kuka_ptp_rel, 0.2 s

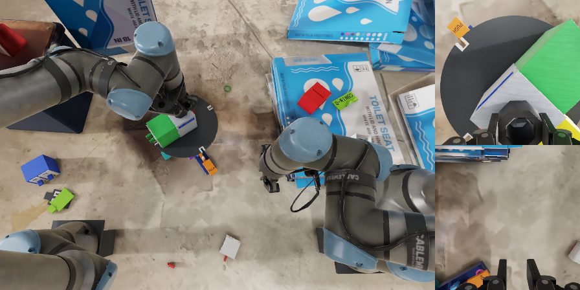R joints -13 -78 -136 -53 90 161, 208 -141 291, 0 1 -100, -100 -9 0, 23. L joints -113 -102 -112 -54 90 167, 425 126 293, 0 1 -100, 17 98 0, 43. Camera 75 7 945, 33 -1 -94, -1 -100 1

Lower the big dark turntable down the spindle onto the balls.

R: GRIP(22.7)
L: PTP_REL {A1 0.06, A2 -0.98, A3 -0.82, A4 1.79, A5 0.00, A6 0.06}
L: GRIP(3.6)
